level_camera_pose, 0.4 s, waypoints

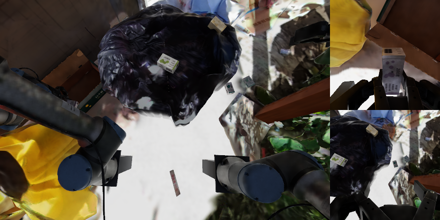R 375 337 282, 3 89 45, 100 0 -6, 88. L -609 854 298, 12 99 -5, 14 3 99, 36. Camera 1183, -2 96 28, 100 2 0
R594584321503589545600500494088 L348714324512599495514503599036

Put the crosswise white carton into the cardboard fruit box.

L342708330510599495518504598035
